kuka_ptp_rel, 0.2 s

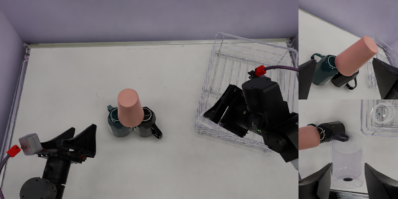R joints 26 78 80 -51 1 52, 303 -129 264, 60 27 -76, -28 -82 -51, 50. L joints -9 30 18 15 0 -38, 281 237 256, 99 -16 5, -15 -77 62, 88. Camera 34 55 929, 44 -1 -90, -3 -100 -1

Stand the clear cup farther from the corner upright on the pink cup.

R: PTP_REL {A1 4.35, A2 -4.81, A3 -5.71, A4 9.87, A5 -1.57, A6 -7.63}
R: GRIP(8.8)
L: PTP_REL {A1 -2.08, A2 -1.78, A3 3.22, A4 -9.39, A5 0.90, A6 -7.80}
